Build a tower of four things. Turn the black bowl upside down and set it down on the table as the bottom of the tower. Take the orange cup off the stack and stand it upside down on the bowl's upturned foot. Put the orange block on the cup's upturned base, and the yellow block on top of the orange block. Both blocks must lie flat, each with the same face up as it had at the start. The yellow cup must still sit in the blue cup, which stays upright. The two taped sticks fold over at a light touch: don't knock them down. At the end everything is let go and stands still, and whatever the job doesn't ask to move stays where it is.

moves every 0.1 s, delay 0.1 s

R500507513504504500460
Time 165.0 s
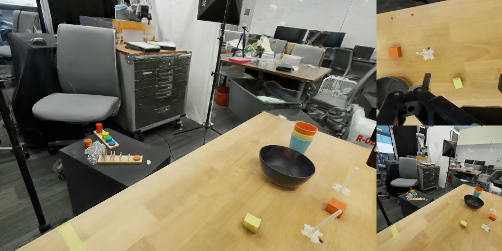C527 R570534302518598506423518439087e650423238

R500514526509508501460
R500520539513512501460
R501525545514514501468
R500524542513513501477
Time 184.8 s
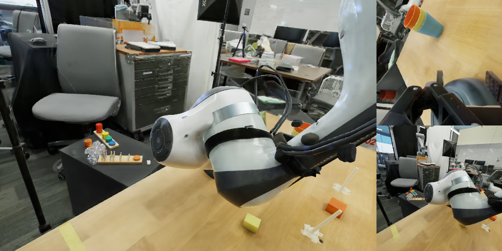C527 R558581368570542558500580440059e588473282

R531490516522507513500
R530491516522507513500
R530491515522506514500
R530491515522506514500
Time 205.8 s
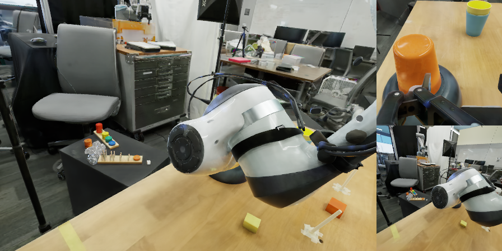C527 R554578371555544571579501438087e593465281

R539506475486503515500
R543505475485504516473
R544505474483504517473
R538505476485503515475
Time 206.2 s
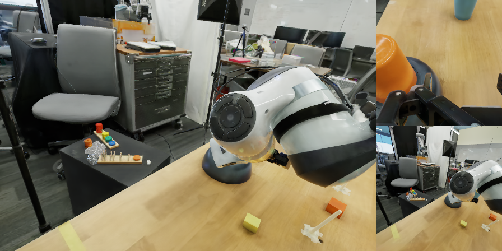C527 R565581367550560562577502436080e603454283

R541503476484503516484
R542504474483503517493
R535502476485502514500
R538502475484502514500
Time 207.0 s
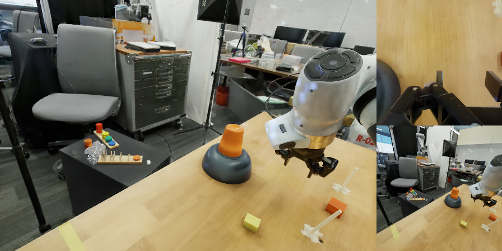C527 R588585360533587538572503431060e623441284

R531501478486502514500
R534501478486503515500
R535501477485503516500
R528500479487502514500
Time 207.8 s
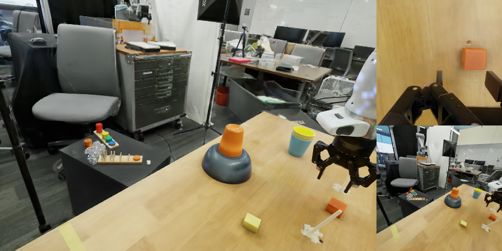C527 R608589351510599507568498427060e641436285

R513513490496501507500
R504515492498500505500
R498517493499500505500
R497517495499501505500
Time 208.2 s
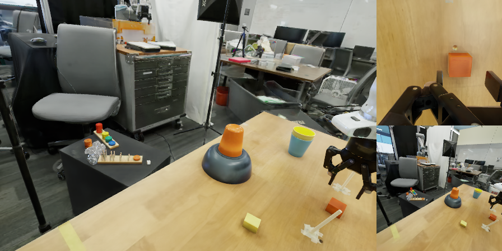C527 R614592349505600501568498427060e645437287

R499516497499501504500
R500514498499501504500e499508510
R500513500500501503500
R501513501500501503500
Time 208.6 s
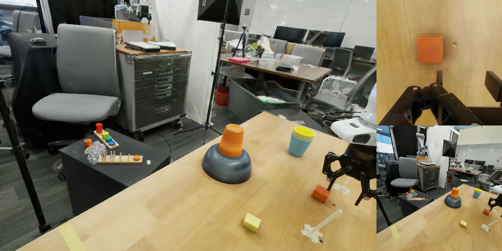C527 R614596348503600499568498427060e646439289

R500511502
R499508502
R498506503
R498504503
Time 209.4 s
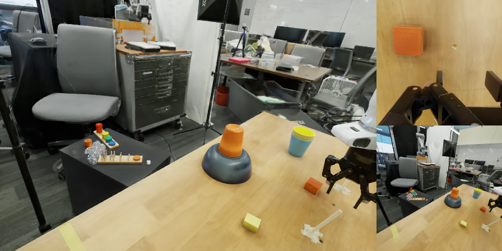C527 R615598348501600499567499426060e645440291

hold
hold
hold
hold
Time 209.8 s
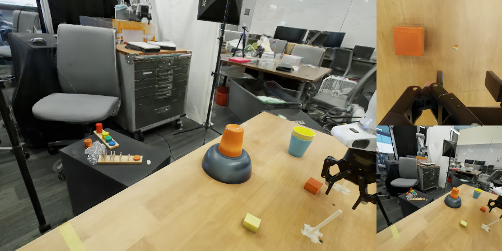C527 R614599348500600500567500426060e645440292

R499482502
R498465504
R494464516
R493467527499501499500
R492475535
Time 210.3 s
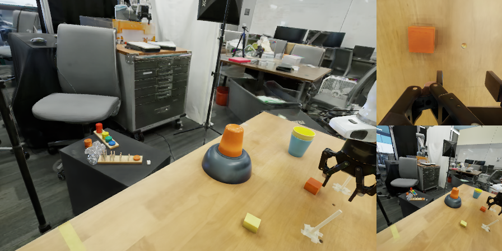C527 R612594352498600501567502426060e645439290

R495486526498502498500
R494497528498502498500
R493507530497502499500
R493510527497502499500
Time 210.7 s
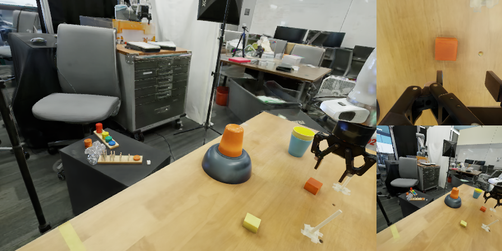C527 R609589362499600503566503425060e645439290

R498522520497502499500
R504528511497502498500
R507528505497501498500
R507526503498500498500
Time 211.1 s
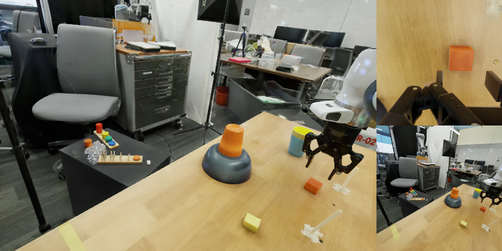C527 R608594367498600501565502424060e645444296

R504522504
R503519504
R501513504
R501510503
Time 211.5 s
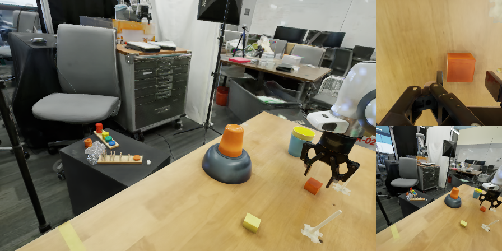C527 R609601367499600499565500424060e644448300

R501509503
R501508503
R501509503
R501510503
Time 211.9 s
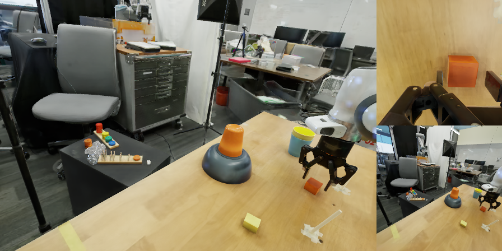C527 R609604367499600499566500425060e644451302

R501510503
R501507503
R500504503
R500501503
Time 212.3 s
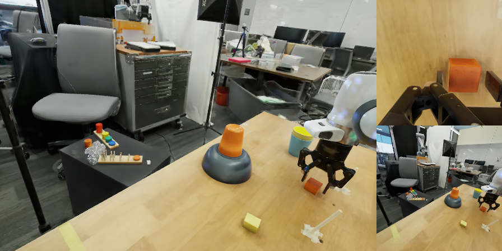C527 R609607367499600499566500425060e644452304

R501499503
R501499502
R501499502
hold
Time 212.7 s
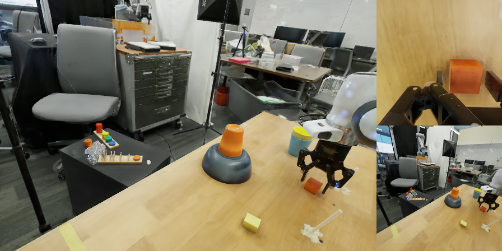C527 R609607368499600499566500425060e643453304

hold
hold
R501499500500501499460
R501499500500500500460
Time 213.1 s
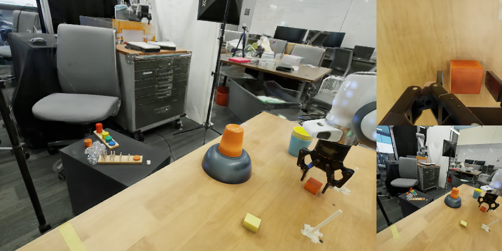C527 R609607368500600500565500424059e643453304

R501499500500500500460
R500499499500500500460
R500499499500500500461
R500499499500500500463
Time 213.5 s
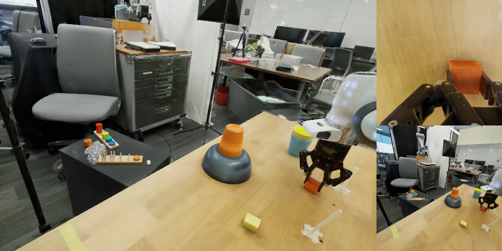C527 R609607368500600500565500424037e643453304

R500499499500500500463
R497487499500500500463
R493476499
R482458502
R472444502
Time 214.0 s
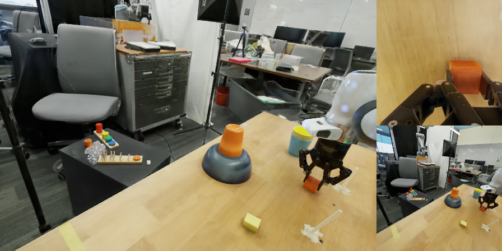C527 R608605369500600501565501424037e643451303

R459440505
R449442508
R443448510497501499490
R440454512497501499490
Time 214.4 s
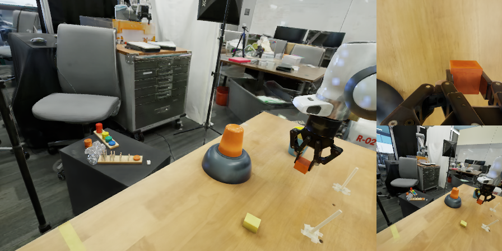C527 R596589373500600503566502425037e641446297

R440458513496501500490
R440460515496501500490
R440461516496502500490
R438464518496502500490
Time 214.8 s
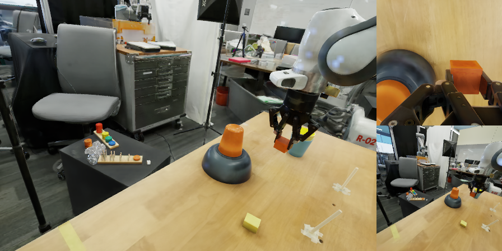C527 R578575378501600503566502425037e635445295

R442471517496501501490
R446478515496501501490
R451483514495501501490
R466491510495501501490
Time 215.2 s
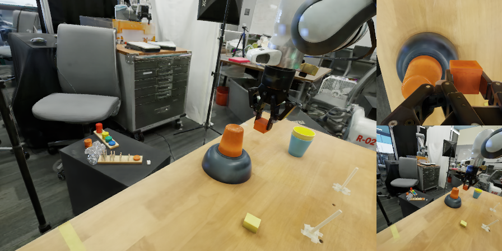C527 R562565383501600504566502425037e629448296

R468497510495501501490
R470502508496501501490
R470503508496501501490
R472503506496501501490
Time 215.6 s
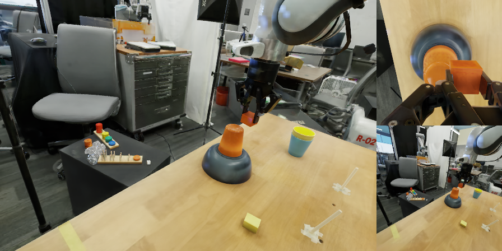C527 R553563386501600503566502425037e625453299

R479502505496501500490
R486506504497501500490
R491508503497501500490
R495510501
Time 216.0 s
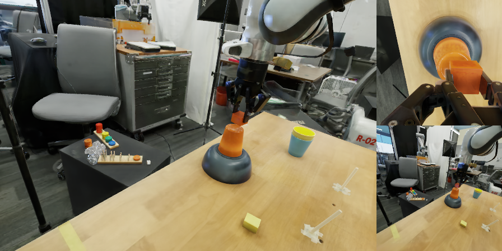C527 R547564387500600502565502424037e622458301

R496510501
R496509501
R495509501
R496508501
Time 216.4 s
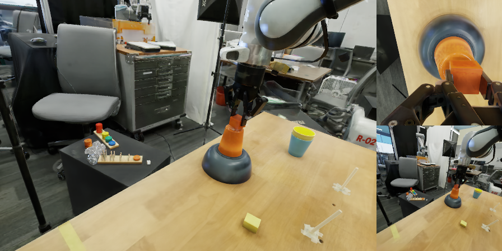C527 R546567388500600501565501424037e621460303

R497505501
R497503502
R498501502
R498500502
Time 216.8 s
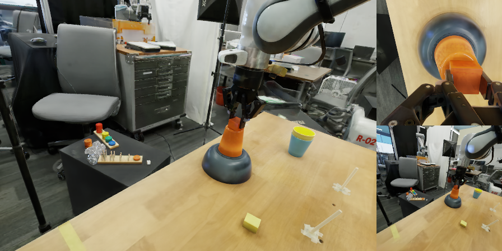C527 R545569387500600500565501424037e621461303

R499500502
R499500502
hold
hold
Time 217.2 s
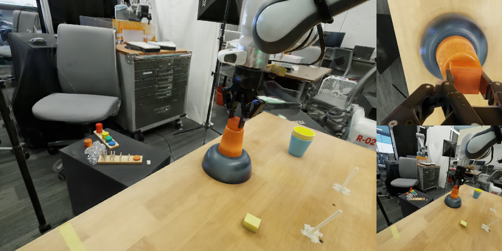C527 R545569388499600501565501424037e621461303

hold
hold
hold
R500499499500500500527
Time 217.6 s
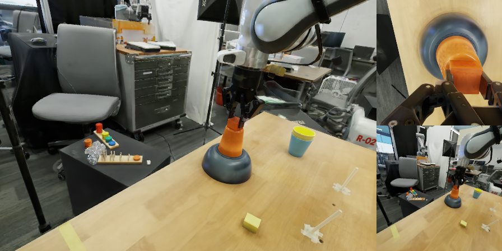C527 R545569388500600500565500424037e620462304

R500499500500500500527
R500500500500500500527
R500500500500500500520
R500500500500500500512
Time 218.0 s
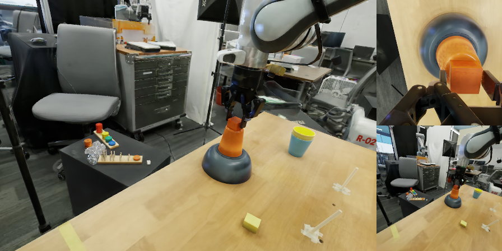C527 R545569388500600500565500424056e620462304

hold
hold
hold
R500483500
R500465500
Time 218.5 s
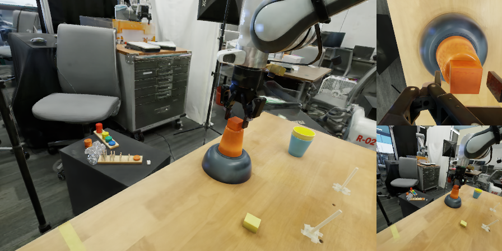C527 R545568388500600500565500424064e620462304

R501462485500498500500
R503463469500495500500
R504474464499495501500
R508491455498494500500
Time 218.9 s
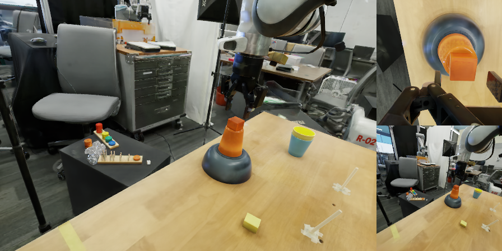C527 R544560387501600501566501425064e621459301

R511505450498493501500
R512514446499493501500
R510513455500494503500
R511512455500494503500
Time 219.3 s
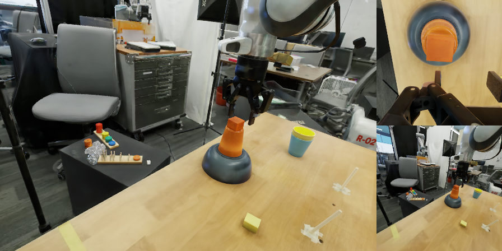C527 R544561376503600500570498428064e622452297

R512511454500493503500
R512512450500492503500
R511509458501493503500
R511509457501493503494
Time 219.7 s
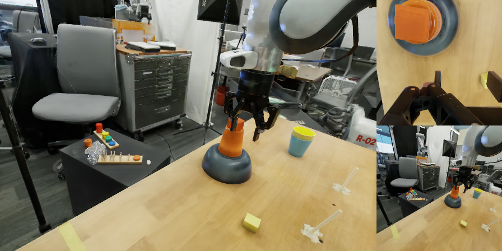C527 R545567364503600499573497432064e623448293

R512510455501493503494
R513513451501492503495
R512510459502493503500
R513512460502493503500
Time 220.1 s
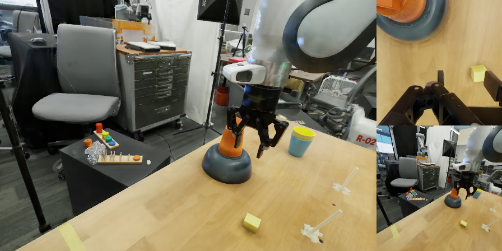C527 R546572353502600498577497436057e624445290

R513515460502493502500
R513519457502492502500
R511515464502494502500
R509520468502495502500
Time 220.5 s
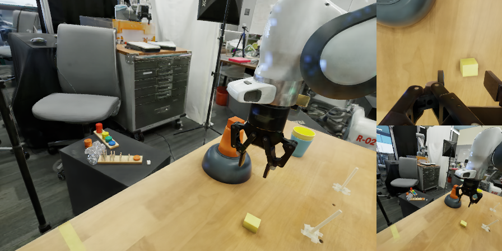C527 R548578342502600498580497441057e625443288

R508525472503496502500
R507530474503496502500
R505529477502497503500
R503529483501498503500
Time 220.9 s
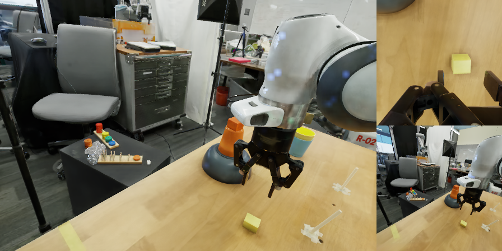C527 R550585335503600499583497444057e624443288

R502526489501499503500
R501523493501500503500
R500520494501500503500
R499517495
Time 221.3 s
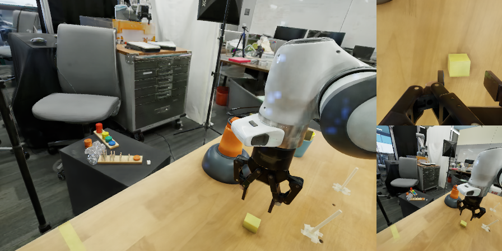C527 R551592332502600498584497445057e622446290

R499514495502500503500
R498512496502500503500
R498511496
R498510495
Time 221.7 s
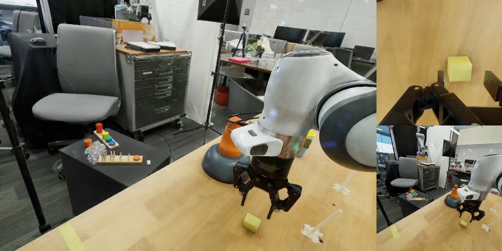C527 R551596332502600499584498445057e620448291

R497509496
R497506496
R497504497
R497502498
